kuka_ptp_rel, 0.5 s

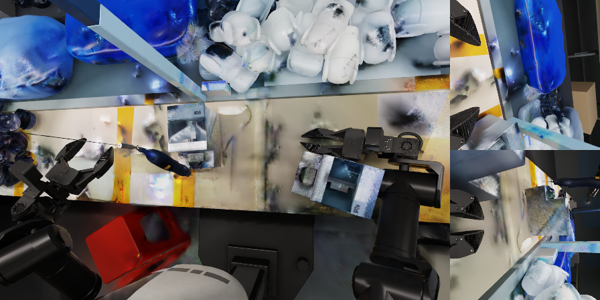R joints -16 -28 5 -46 -12 -28 89, 396 -235 34, 15 93 -34, 98 -18 -6, 15. L joints 19 10 29 -154 -13 74 -54, 378 341 220, 79 -20 -58, -26 -97 -1, 92. Camera 309 -210 849, 7 27 -96, 2 -96 -27

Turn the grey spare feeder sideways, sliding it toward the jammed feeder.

R: PTP_REL {A1 -0.01, A2 -1.07, A3 4.73, A4 -1.77, A5 -1.06, A6 -1.22, A7 1.88}
R: GRIP(18.0)
